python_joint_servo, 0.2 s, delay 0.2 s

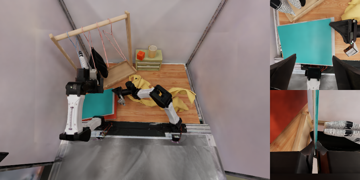R joints 54 127 76 34 -42 -101, 280 226 128, -12 97 -23, -2 23 97, 7. L joints -1 58 85 -80 0 0, 190 304 300, 60 1 -80, 0 -100 0, 87. Camera -195 11 954, 51 2 -86, 3 -100 -1
right.servo_j([0.948, 2.209, 1.319, 0.588, -0.726, -1.756])
right.gripper.move(0.007)
left.servo_j([-0.009, 1.007, 1.481, -1.401, -0.005, -0.007])
left.gripper.move(0.087)

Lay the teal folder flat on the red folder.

right.servo_j([0.962, 2.251, 1.350, 0.425, -0.640, -1.850])
right.gripper.move(0.000)
left.gripper.move(0.088)
